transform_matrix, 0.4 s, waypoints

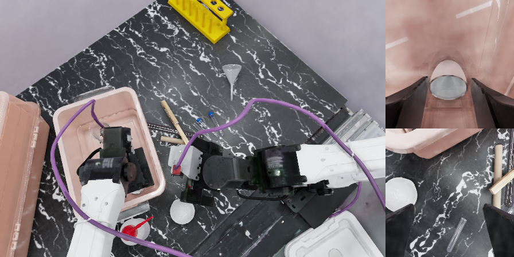R 220 -58 111, 59 46 -67, 64 -77 3, 89. L 308 72 39, 15 -5 -99, -36 -93 -1, 57. Camera 152 6 776, 23 -20 -95, -66 -76 1
right matrix: 0.501 0.637 0.586 0.220 0.444 -0.771 0.457 -0.058 0.743 0.031 -0.669 0.111; gripper: 0.089
left matrix: 0.921 -0.357 0.154 0.308 -0.353 -0.934 -0.053 0.072 0.163 -0.006 -0.987 0.039; gripper: 0.057

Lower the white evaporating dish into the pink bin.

right matrix: 0.435 0.737 0.517 0.181 0.490 -0.676 0.550 0.000 0.755 0.014 -0.656 0.095
left matrix: 0.921 -0.356 0.156 0.308 -0.352 -0.934 -0.054 0.072 0.165 -0.006 -0.986 0.039
